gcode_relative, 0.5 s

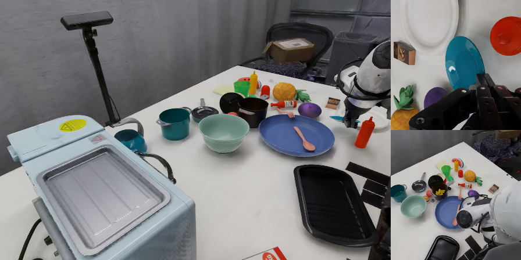R 409 -303 78, 17 -57 -81, -26 76 -59, 4. Camera 312 576 512, 57 -62 -54, -75 -66 -3

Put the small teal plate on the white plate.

G91 G1 X5.8 Y-82.1 Z-4.0 A-2.4 B-0.6 C-2.3 S0.0
